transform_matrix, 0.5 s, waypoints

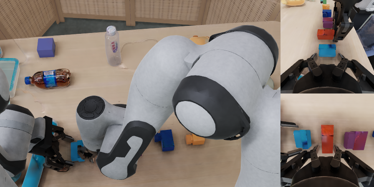R 290 102 23, 1 0 -100, -1 -100 0, 56. L 326 204 18, -2 -66 -75, -100 1 2, 77. Camera -152 37 1078, 53 -7 -84, -13 -99 0
right matrix: 1.000 -0.012 0.015 0.290 -0.012 -1.000 0.004 0.102 0.014 -0.004 -1.000 0.023; gripper: 0.056
left matrix: 0.001 -1.000 -0.021 0.326 -0.749 0.013 -0.662 0.204 0.662 0.016 -0.749 0.018; gripper: 0.077

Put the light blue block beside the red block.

right matrix: 1.000 -0.006 0.016 0.320 -0.006 -1.000 0.002 0.056 0.016 -0.002 -1.000 0.132
left matrix: 0.016 -1.000 -0.015 0.335 -0.745 -0.002 -0.667 0.229 0.667 0.021 -0.745 0.116
